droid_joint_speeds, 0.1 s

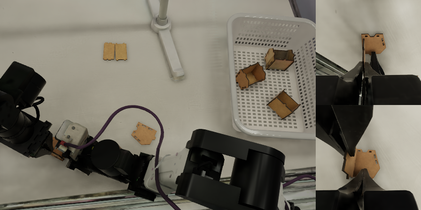R joints 70 122 47 57 3 1, 174 167 21, 36 88 -32, 93 -38 0, 0. L joints -23 76 45 -59 -2 -85, 171 203 61, 2 3 -100, 88 -47 0, 3. Camera 21 5 719, 37 -9 -93, -2 -100 9

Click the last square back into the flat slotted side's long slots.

[0.01, 0.00, -0.01, 0.00, 0.01, 0.00, 1.00, 0.01, 0.01, 0.00, 0.02, 0.01, 0.00, 1.00]
